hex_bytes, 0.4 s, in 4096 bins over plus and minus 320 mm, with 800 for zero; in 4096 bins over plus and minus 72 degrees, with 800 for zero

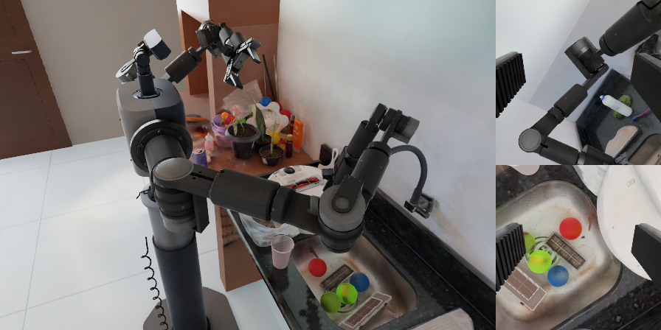R 245 661 768, -20 96 17, 16 -14 98, 73. L 0 275 819, 24 11 -96, -56 83 -4, 72. Camera 902, 0 56 83, 100 0 0

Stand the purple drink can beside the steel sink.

AC5C8DB8D7599688CD006800800800800800800000
